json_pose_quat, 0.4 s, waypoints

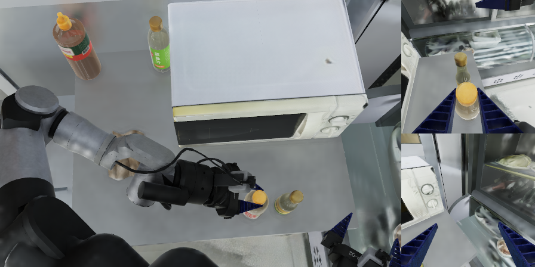R 441 -220 243, 96 15 -24, 16 -99 4, 103. L 349 7 180, 51 -72 -47, -82 -58 0, 36. Camera 138 9 1124, 24 21 -95, 66 -76 0
{"right": {"position": [0.441, -0.220, 0.243], "rotation": [0.033, -0.783, -0.077, -0.616], "gripper": 0.103}, "left": {"position": [0.349, 0.007, 0.180], "rotation": [0.237, 0.761, -0.394, 0.457], "gripper": 0.036}}

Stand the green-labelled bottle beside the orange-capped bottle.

{"left": {"gripper": 0.055}}
